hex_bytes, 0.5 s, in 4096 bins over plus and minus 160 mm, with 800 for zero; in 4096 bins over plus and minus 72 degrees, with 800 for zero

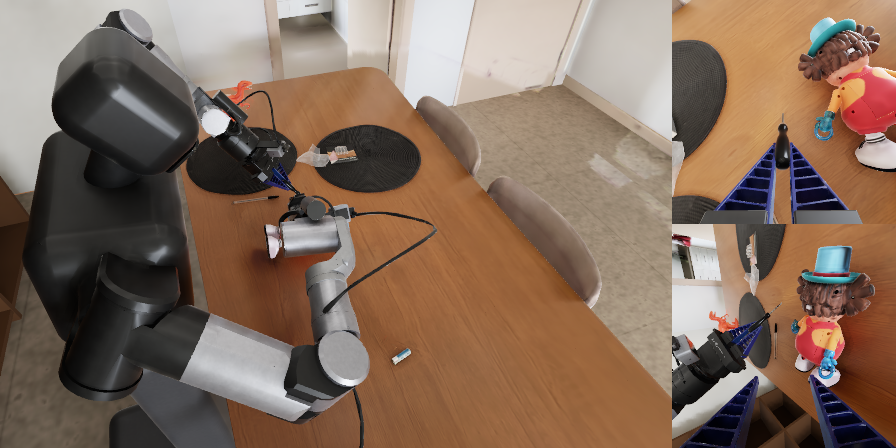R -100 744 747, -14 59 80, 19 81 -56, 56. L -146 810 945, 67 73 -9, -31 18 -93, 15. Camera 931, -1 72 70, 100 1 0

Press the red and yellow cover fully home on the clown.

8008008008008008007496EE6CEA0E8A78A664CFFF
